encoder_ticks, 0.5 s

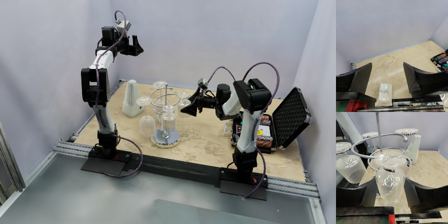R joints 28 91 33 63 -65 3, 237 0 183, -6 100 3, 100 6 1, 67. L joints 14 73 75 -7 36 0, 409 299 390, 92 -38 -7, -37 -93 4, 88. Camera -829 -173 859, 81 19 -55, 23 -97 0
2369,3087,2425,2760,1308,2080,67,2206,2874,2906,1964,2452,2045,88

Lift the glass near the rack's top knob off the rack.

2297,3067,2455,2746,1226,2100,53,2206,2874,2906,1964,2452,2045,88
